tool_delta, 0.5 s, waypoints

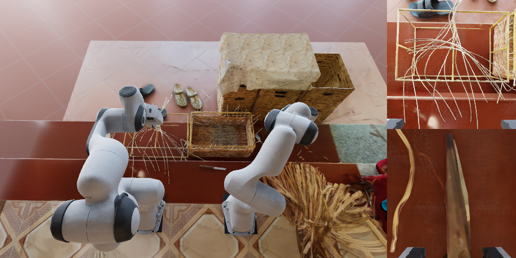R 678 1329 661, -1 100 -1, 21 1 98, 47. L -252 938 513, 2 100 1, 100 -2 0, 78. Camera 1385, -1 88 47, 100 1 0

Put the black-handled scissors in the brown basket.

R492505545500500498501
